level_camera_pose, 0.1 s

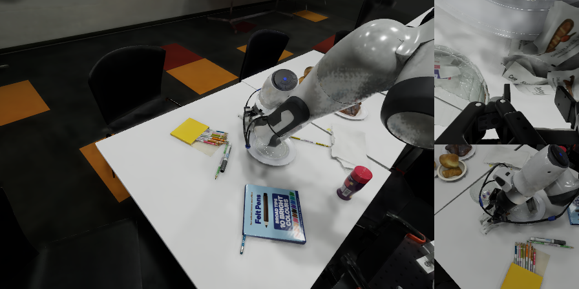R 219 574 747, 4 82 58, -99 10 -8, 54. Camera 603, 6 71 70, 100 -9 0
R555644437504582558401510492054

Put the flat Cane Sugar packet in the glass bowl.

R554645439503580560401510493054
